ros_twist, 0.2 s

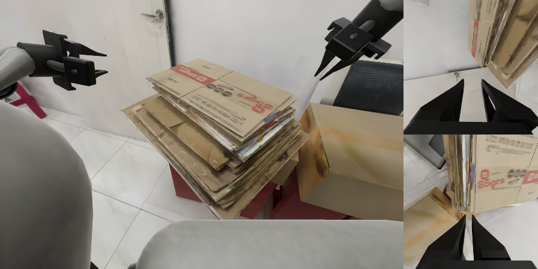R 428 -217 274, 23 21 -95, 70 64 31, 12. L 468 302 279, 79 -51 -34, -29 18 -94, 35. Base. Camera 64 60 437, 71 -1 -70, 0 -100 1

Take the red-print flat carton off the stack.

right_twist: {linear: {x: 0.000, y: 0.000, z: 0.000}, angular: {x: 0.00, y: 0.00, z: 0.00}}
right_gripper: {position: 0.012}
left_twist: {linear: {x: 0.000, y: 0.000, z: 0.000}, angular: {x: 0.00, y: 0.00, z: 0.00}}
left_gripper: {position: 0.035}
cmd_vel: {linear: {x: 0.020, y: 0.046}, angular: {z: 0.06}}
